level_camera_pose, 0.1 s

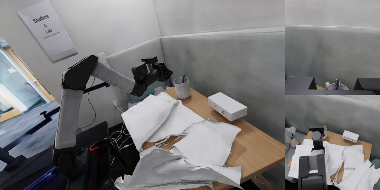R 63 270 633, 78 1 63, 63 0 -78, 23. Camera 477, -19 47 86, 93 37 0
R516567408578501563563500422023

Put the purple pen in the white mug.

hold
